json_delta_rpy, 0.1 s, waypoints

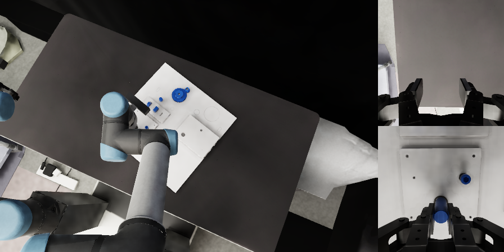R 427 66 59, 0 0 -100, -30 -95 0, 15. L 350 480 185, 0 0 -100, 0 -100 0, 44. Camera 269 -231 1130, 22 9 -97, 39 -92 0

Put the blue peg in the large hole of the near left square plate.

{"right": {"position": {"x": 0.2, "y": 0.1, "z": -2.7}, "rotation": {"roll": 0.1, "pitch": -0.3, "yaw": 0.2}, "grip": 0.01}, "left": {"position": {"x": 0.0, "y": -0.1, "z": -0.1}, "grip": 0.53}}
